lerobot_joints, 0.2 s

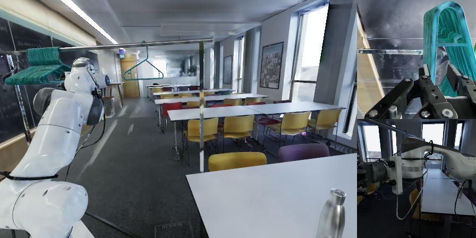R joints 36 39 35 -55 68 123 0, 311 792 646, -52 85 0, 0 0 100, 31. Camera -33 -526 670, 72 65 -25, 66 -75 -4
{"j1.pos": 35.8, "j2.pos": 39.3, "j3.pos": 34.9, "j4.pos": -55.0, "j5.pos": 68.5, "j6.pos": 122.6, "j7.pos": 0.3, "grip.pos": 36}

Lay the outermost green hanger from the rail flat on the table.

{"j1.pos": 35.7, "j2.pos": 39.3, "j3.pos": 34.8, "j4.pos": -55.1, "j5.pos": 68.5, "j6.pos": 122.1, "j7.pos": 0.1, "grip.pos": 36}
